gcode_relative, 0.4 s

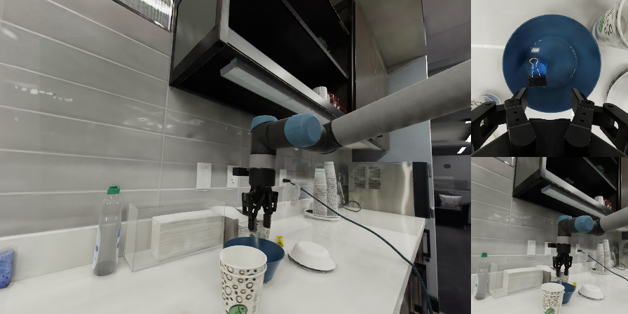R 652 58 142, 0 0 -100, 3 -100 0, 54. Camera 321 451 284, 75 -65 8, -66 -75 5

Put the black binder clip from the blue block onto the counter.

G91 G1 X-0.2 Y12.0 Z-36.0 A0.0 B0.0 C5.0 S54.0
